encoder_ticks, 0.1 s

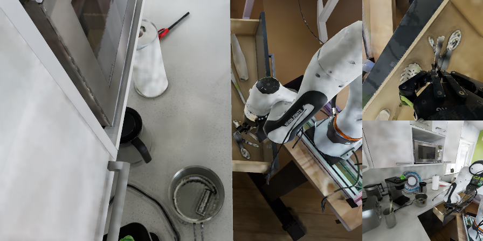R joints -14 8 -18 -164 23 171 29, 206 273 -120, -2 0 -100, -10 99 0, 6. Camera -79 734 948, 39 -20 -90, -48 -88 -1
1893,2139,1845,184,2313,3991,2381,6

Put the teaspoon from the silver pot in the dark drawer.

1830,2195,1917,210,2391,4028,2307,0
